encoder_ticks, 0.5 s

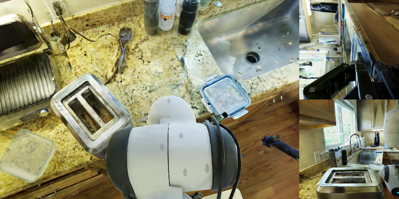R joints -5 37 -14 -140 -124 103 92, 411 -370 13, 32 -94 -9, -3 9 -100, 13. Camera 216 6 883, 37 -10 -92, -26 -97 0
1992,2469,1891,450,632,3224,3099,13

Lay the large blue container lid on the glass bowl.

2009,2251,1880,361,631,3284,2969,0
